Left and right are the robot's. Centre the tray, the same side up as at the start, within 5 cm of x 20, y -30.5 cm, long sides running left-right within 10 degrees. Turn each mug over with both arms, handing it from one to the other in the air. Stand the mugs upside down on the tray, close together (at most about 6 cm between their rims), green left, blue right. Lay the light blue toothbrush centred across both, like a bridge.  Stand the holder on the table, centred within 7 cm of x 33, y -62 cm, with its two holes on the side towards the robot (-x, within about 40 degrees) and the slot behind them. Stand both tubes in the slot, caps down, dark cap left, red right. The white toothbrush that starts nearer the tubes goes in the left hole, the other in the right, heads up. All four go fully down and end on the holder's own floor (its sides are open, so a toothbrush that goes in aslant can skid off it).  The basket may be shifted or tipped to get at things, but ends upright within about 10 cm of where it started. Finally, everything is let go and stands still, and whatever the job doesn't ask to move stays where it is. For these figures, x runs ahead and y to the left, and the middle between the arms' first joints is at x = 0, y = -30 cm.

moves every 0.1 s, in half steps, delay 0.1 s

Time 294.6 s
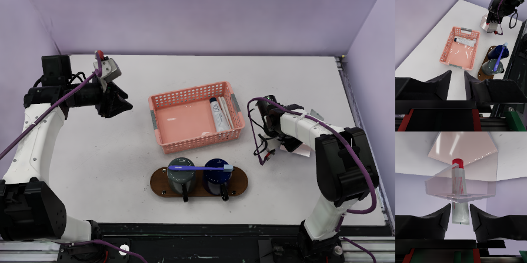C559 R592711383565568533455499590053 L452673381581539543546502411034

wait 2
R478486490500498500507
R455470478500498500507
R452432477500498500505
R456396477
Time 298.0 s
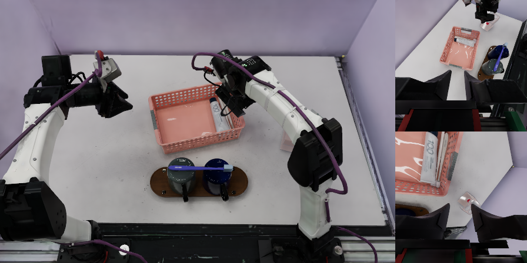C559 R539696393518584551576455546059 L452673381581539543546502411034

R401536529526530552500
R405544527522530550500
R415556529519524545500
R427566529518518538500
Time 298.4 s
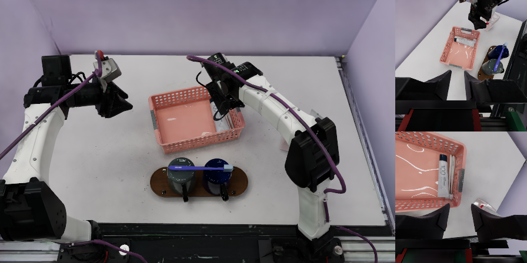C559 R529701396512581558590466529059 L452673381581539543546502411034

R443560521513512530500
R454554520509506523500
R458542520508500518500
R465540516506496515500
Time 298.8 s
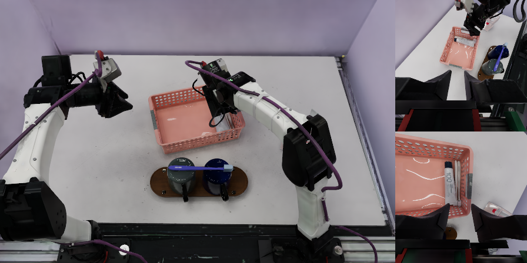C559 R526709399510579560594472521059 L452673381581539543546502411034

R471542510504494511500
R472538507503494510500
R473534506503494510500
R475530508503494510500
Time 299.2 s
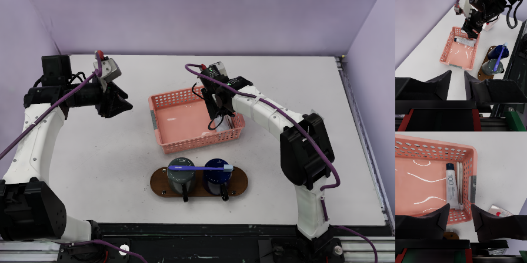C559 R525714400510579561594473521059 L452673381581539543546502411034

R476530507503494510500
R478530506501494509500
R479528503501494509500
R478522501501494509500
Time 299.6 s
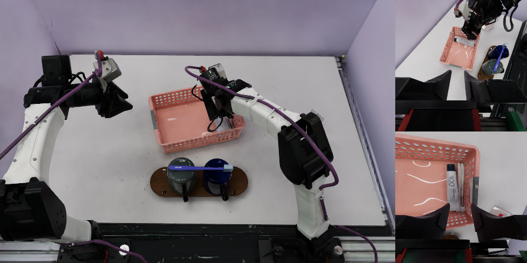C559 R524716400509578561594473521059 L452673381581539543546502411034

R477516500501494509500
R478514499501494509500
R479512500501494509500
R479512500500494507500
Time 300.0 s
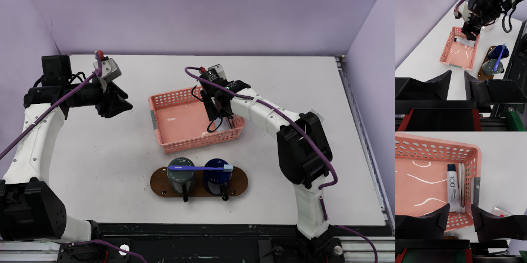C559 R524717400508578562594474521059 L452673381581539543546502411034

R483510498501496506500
R488506500
R493504500
R495498499
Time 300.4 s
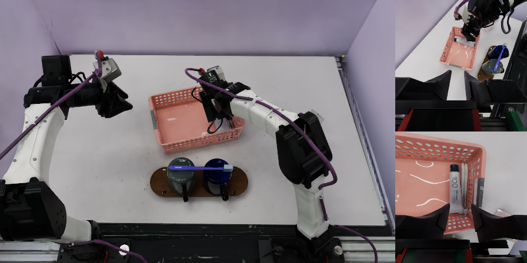C559 R522719400505579562595476522059 L452673381581539543546502411034

R496494500
R497496499
hold
R500496500
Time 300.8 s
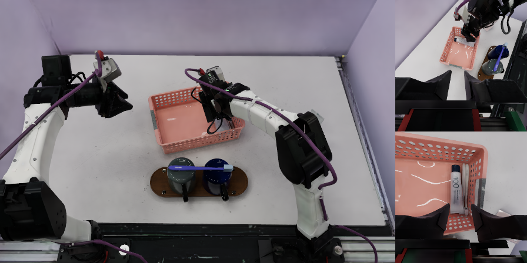C559 R522719400505578562595476522059 L452673381581539543546502411034

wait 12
R500516500
R499536503499500498500
R499550503
R499562503497498499500
R500566500
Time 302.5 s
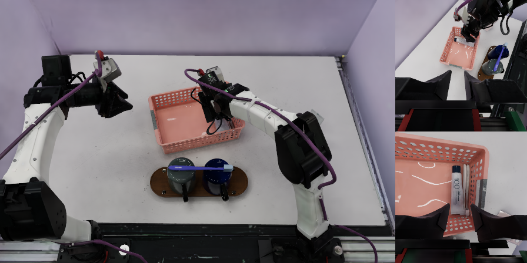C559 R521722401505578562595477522059 L452673381581539543546502411034

R500558500
R499546503
R498540504
R499534503
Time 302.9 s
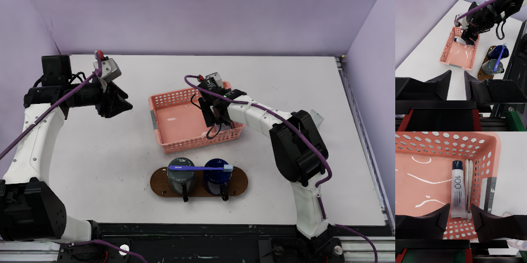C559 R521727401505579562595476522059 L452673381581539543546502411034

R500536500
R502538499
R502540499
R502540499
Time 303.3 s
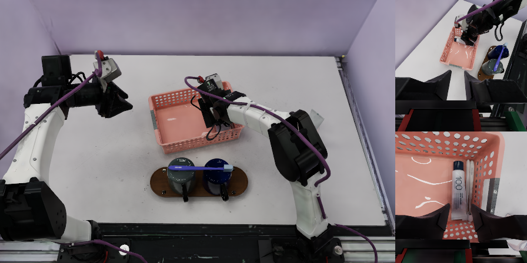C559 R521729401505578562595477522059 L452673381581539543546502411034

R502536496
R503530498
R503524498
R502524499
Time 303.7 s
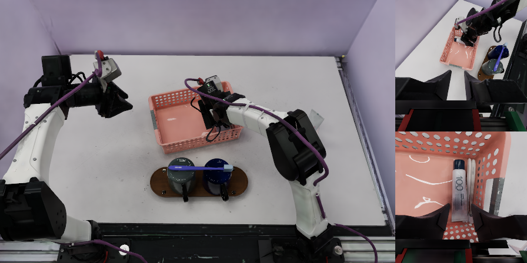C559 R521730401505578562595477522059 L452673381581539543546502411034

R502524496
R502524496
R502522496
R503514498
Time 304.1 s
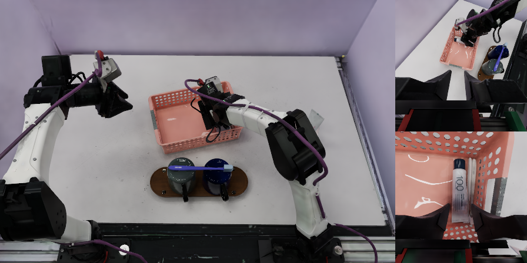C559 R521733401505579561595476522059 L452673381581539543546502411034

R500504500
hold
R497498499
hold
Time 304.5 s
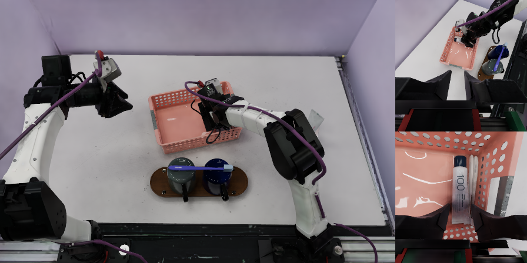C559 R521733401505579561595477523059 L452673381581539543546502411034

hold
R500498500499500498460
R500498500499500498460
R500498500499500498460
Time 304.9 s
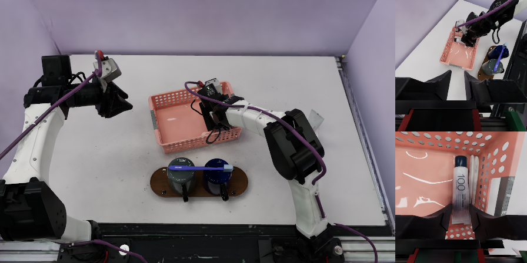C559 R521733401504579561594477523044 L452673381581539543546502411034

R503498501499500498460
R503498501499500498460
R502498499499500498460
R500498500
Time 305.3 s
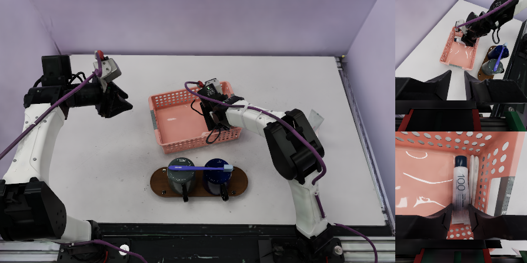C559 R521733401504579561594477523044 L452673381581539543546502411034

hold
hold
hold
hold
hold
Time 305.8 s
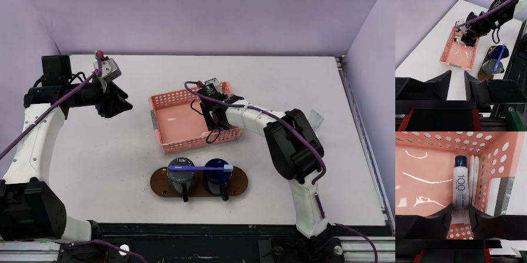C559 R521733400505579561594476524044 L452673381581539543546502411034

R501476502
R500452500
R500408500
R498366504
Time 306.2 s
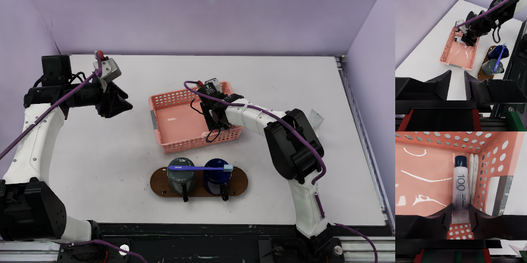C559 R522731399506581558594475525044 L452673381581539543546502411034

R499332505505500501490
R499358503508500502490
R504348495507498500490
R540372477502488487490
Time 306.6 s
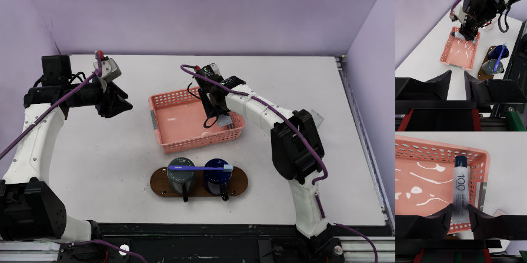C559 R521715402506581558594475525044 L452673381581539543546502411034

R570380466497480474490
R593400460496476470490
R603414459495476468490
R602424469497478471490
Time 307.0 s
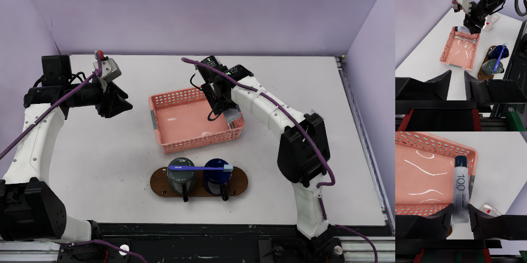C559 R528703397510583555587466537044 L452673381581539543546502411034

R604436468496478470490
R602446464494476466490
R586454469495478471490
R586450469494476466490
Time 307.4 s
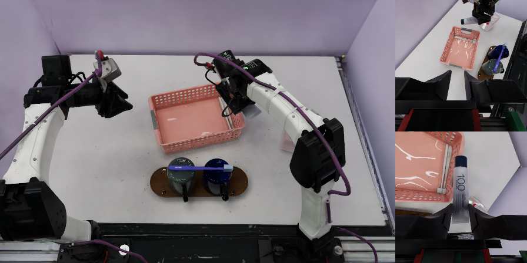C559 R541697393515585551577458548044 L452673381581539543546502411034

R590446471493472465490
R593446469490470459490
R593444469489468458490
R586446473488468456490
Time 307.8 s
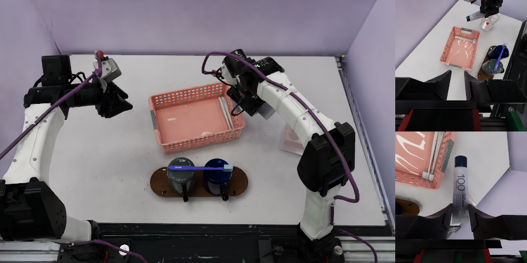C559 R552693390521586547562451562044 L452673381581539543546502411034

R578450475486466455490
R569456479485468453490
R563456482485468453490
R556456486486468455490
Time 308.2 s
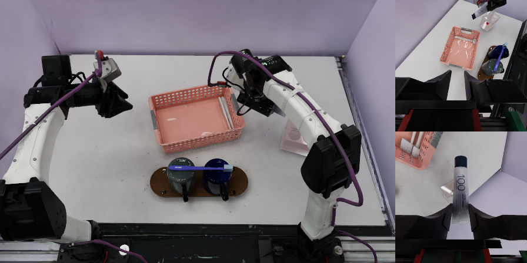C559 R560689387531585542537449577044 L452673381581539543546502411034

R551456489486468455490
R546458492486468455490
R542460492486470455490
R537464492485468453490
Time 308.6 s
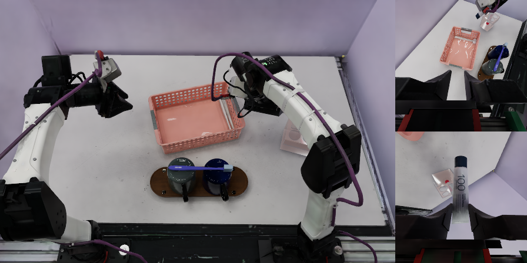C559 R565687387539583539517451586044 L452673381581539543546502411034

R534468494485468453490
R531474494482468453490
R527478491481468451490
R525480488478468450490
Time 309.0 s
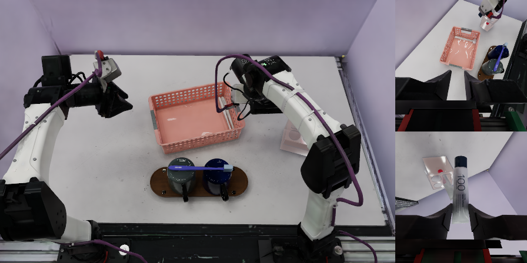C559 R568684387548579538493460591044 L452673381581539543546502411034

R527480487477468449490
R530478487477468449490
R532474488479466448490
R537468488480466449490
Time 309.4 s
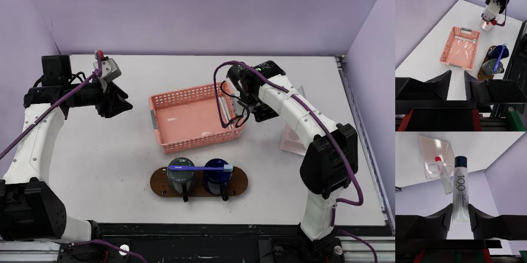C559 R570685387557574536474474593044 L452673381581539543546502411034

R540456489483466450490
R550440490486466452490
R558430489488468451490
R559450494492474458490
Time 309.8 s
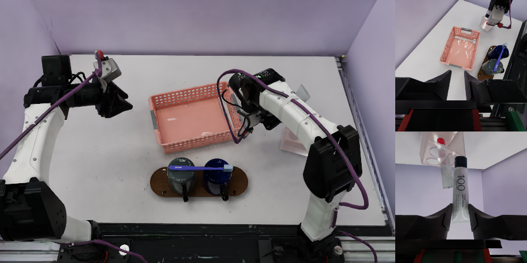C559 R573683385563567538454493589044 L452673381581539543546502411034

R555470498497484467490
R544484504500490477490
R532494507504494484490
R524492505509498488490
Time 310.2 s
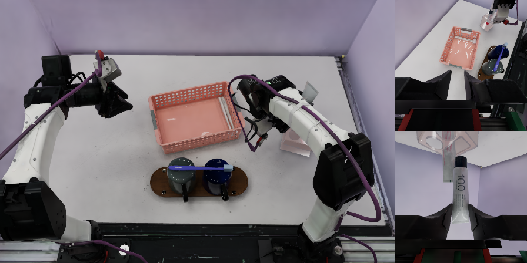C559 R579683386567563539447503585044 L452673381581539543546502411034

R522490501511500491490
R523488500511502491490
R525488499511502491490
R526490497511502491490
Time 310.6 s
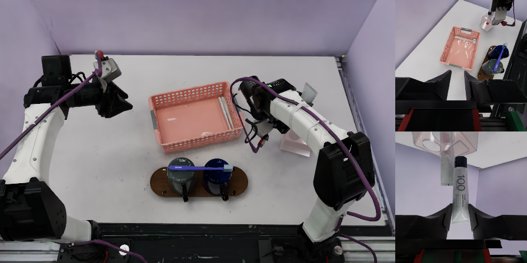C559 R580686387567563540446504584044 L452673381581539543546502411034

R523488496511502491490
R520482495512502493490
R519474493512504493490
R518472492512504493490
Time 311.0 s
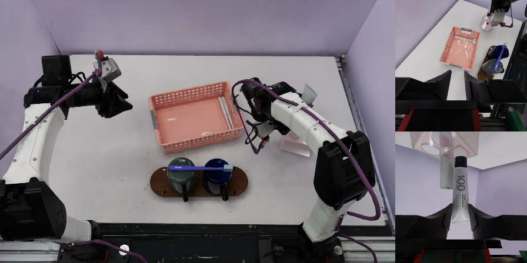C559 R580688388567563540446504584044 L452673381581539543546502411034

R519472489510504494490
R519472489510504494490
R517474490510504494490
R513482495506502494490
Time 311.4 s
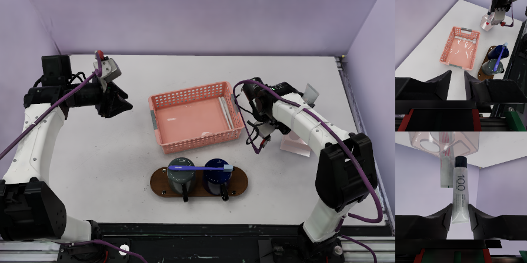C559 R582685387568561542447501585044 L452673381581539543546502411034

R506494499
hold
R498506501
R498506501
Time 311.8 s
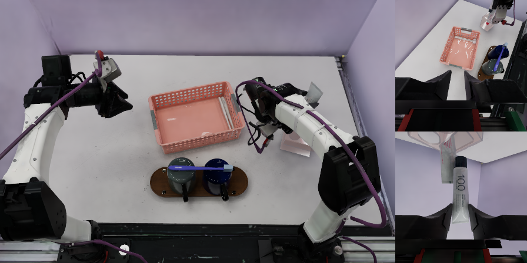C559 R583684386569558543447501585044 L452673381581539543546502411034

R498504501
R498512501
R498518501
R497522499
R497522499499500498490
R497522502
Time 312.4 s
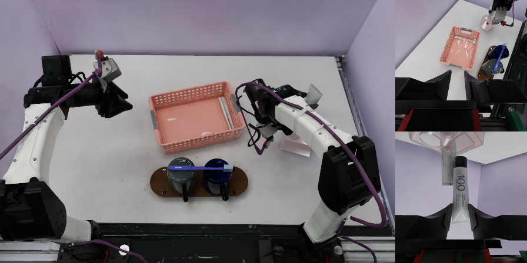C559 R583686386569558542447502585044 L452673381581539543546502411034

R497522502
R495518503
R495512503
R496508505
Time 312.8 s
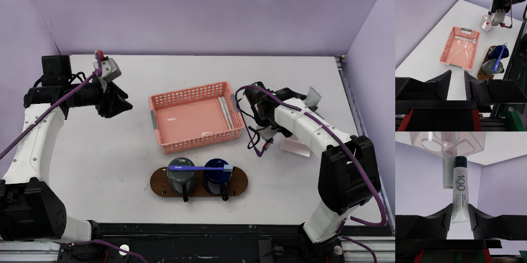C559 R583688386570558542447502585044 L452673381581539543546502411034

R495508503
R495508503
R495508503
R497508502
R497508502
R497506502
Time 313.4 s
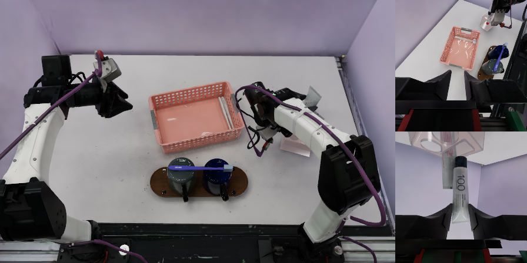C559 R583688386570558542447502585044 L452673381581539543546502411034

R498504501
hold
hold
R500504500
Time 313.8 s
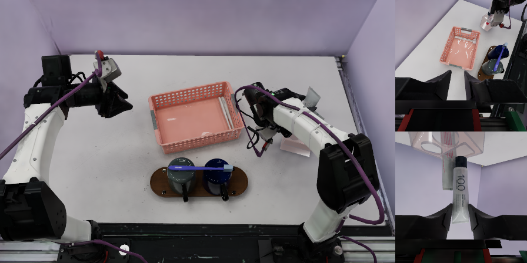C559 R583689386570558542447503585044 L452673381581539543546502411034

R500510500
R500514500
R500520500
R500520500
R500518500
